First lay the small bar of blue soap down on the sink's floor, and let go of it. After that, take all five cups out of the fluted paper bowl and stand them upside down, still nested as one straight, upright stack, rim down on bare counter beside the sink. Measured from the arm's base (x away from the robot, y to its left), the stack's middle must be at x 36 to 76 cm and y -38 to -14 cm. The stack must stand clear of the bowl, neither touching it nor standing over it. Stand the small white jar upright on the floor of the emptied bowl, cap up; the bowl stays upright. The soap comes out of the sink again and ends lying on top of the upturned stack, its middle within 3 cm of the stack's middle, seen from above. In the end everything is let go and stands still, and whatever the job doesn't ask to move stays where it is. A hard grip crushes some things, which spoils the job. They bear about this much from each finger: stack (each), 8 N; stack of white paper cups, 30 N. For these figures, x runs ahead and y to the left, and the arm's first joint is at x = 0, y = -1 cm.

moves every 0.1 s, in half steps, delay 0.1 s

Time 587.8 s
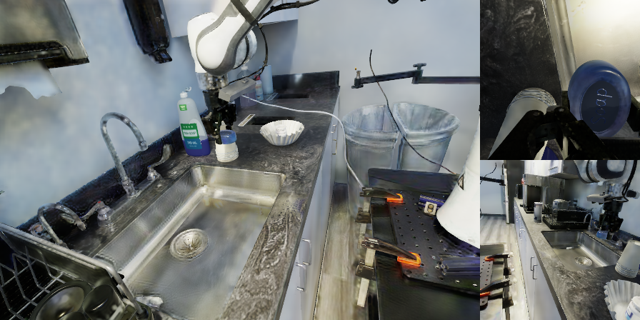C529 R478578429501600503440503420056e573466370

R471410622493500502490
R462446619492500503490
R455480616490500502490
R452520592490500502490
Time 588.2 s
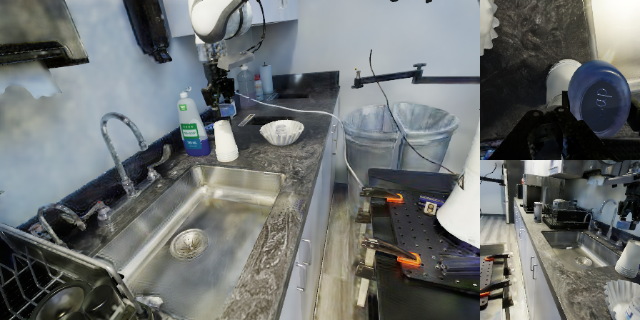C529 R479562447501600504440504420056e573468375

R450546570492498503490
R452558541492498503490
R458558519492498503490
R463550505493500505490
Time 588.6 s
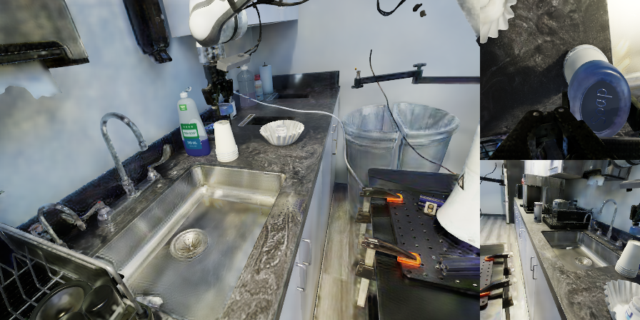C529 R478566458502600503440503420056e568475382

R467544500493500505490
R467532500495500506490
R466526502496500507490
R466518502496500507490
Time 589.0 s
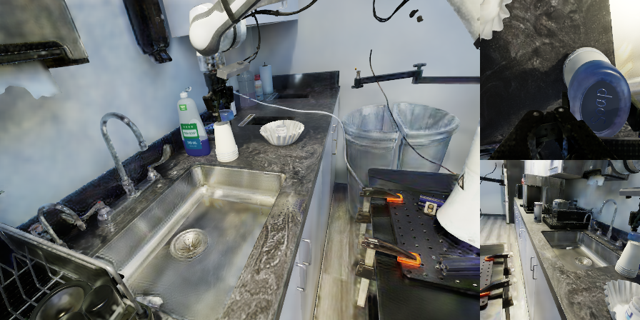C529 R477572458503600501440503420056e567478383

R466514502496500507490
R466512502496500507490
R467512500496500507490
R467512500496500507490
R467512500496500507490
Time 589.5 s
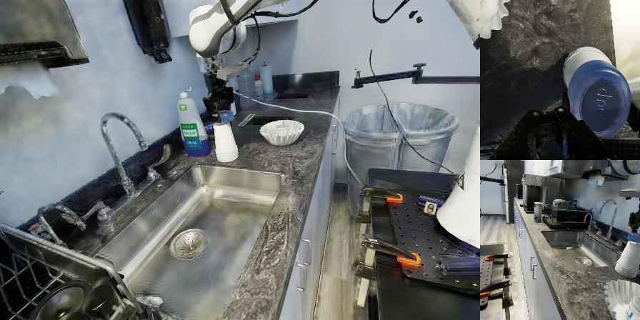C529 R477573458503600501440502420056e566479384

R472510501497500506490
R479508502
R487504502
R494500500
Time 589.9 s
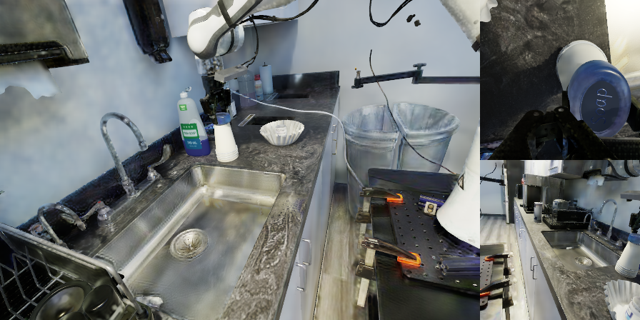C529 R473574458500600499440500420056e565481384

hold
R503496500
R506496500
R507498498
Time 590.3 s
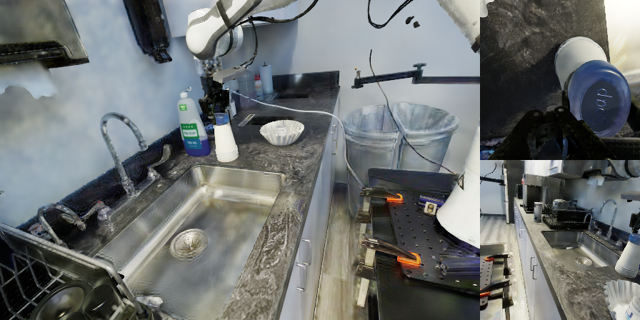C529 R472574458500600500440500420056e564482385

R507498498
R506498497
R506498497
R506498497
R506498497
R504498496
R504498496
R504498496
R506498497
R506500497
R506500497
R503500497
hold
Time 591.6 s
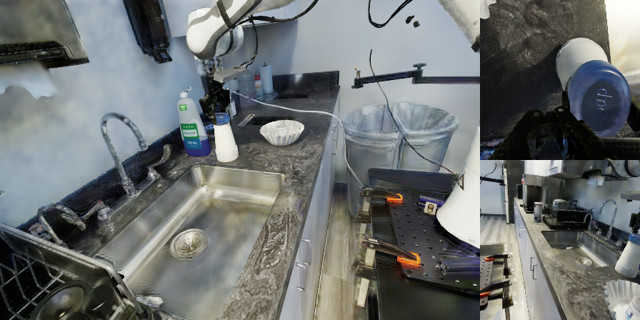C529 R473574458500600500440500420056e564482384

hold
hold
hold
R500500500500500500531
R500500500500500500531
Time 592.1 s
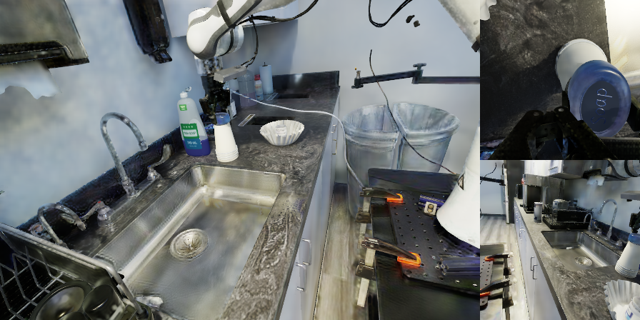C529 R473574458500600500440500420056e565481384

R500500500500500500531
R500500500500500500522
R500502500500500500513
hold
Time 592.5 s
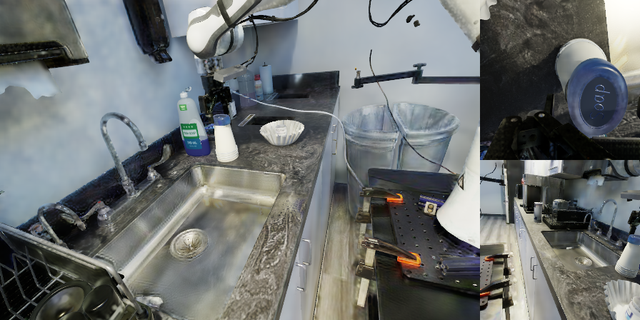C529 R473574458500600500440500420085e565481384

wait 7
R499482501
R500464500
R508436494
R515412487
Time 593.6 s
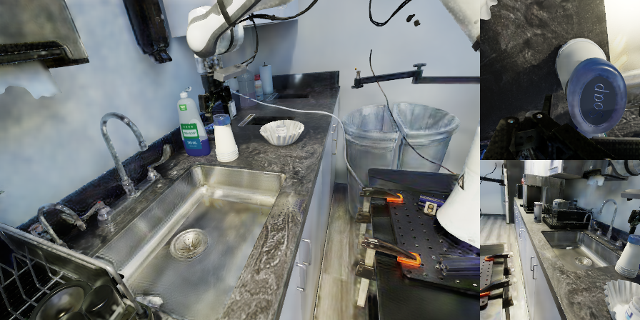C529 R473572458500600500440500420087e565480384

R526400477
R532400470
R534420469
R532442470
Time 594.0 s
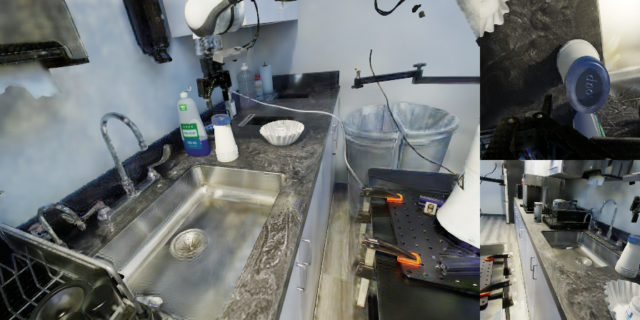C529 R475558456499600501440500420087e569475381

R526470477
R516490485
R509502490
R507504493
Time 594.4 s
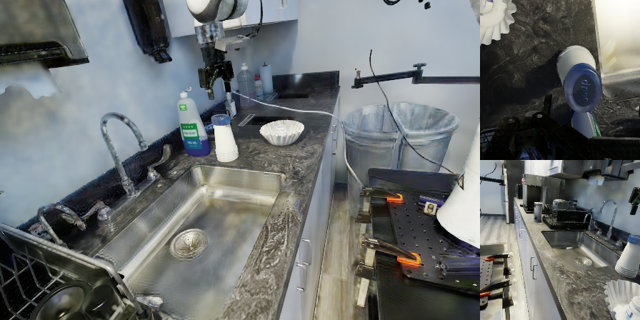C529 R478552454499600500440500420087e572470378

R504502496
R503500497
hold
R501498499
R501498499
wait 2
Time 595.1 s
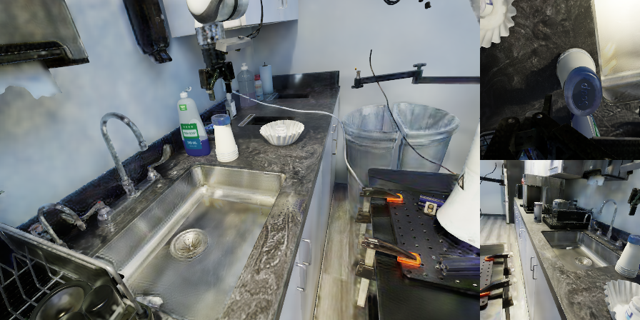C529 R479553453500600500440500420087e572470378

hold
hold
hold
hold
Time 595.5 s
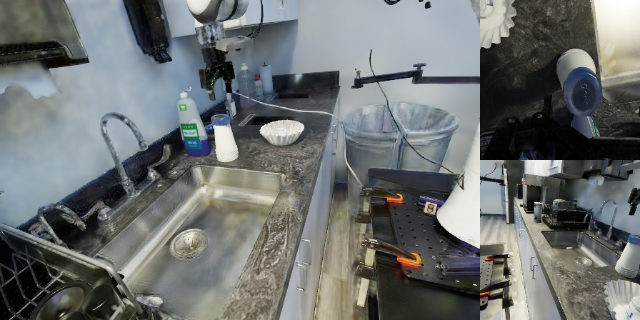C529 R479553453500600500440500420087e572470378

hold
hold
hold
hold
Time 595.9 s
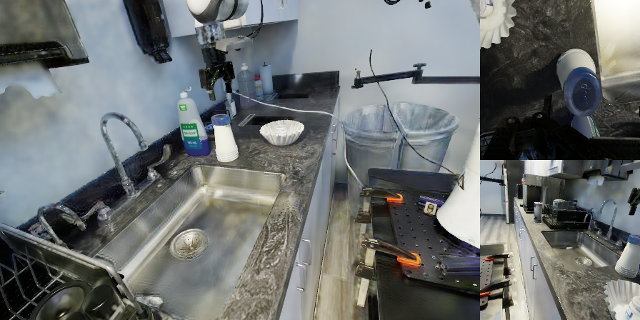C529 R479553453500600500440500420087e572470378

hold
hold
hold
hold
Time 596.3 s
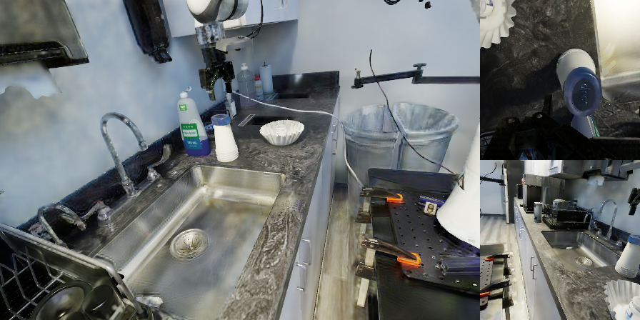C529 R479553453500600500440500420087e572470378

done
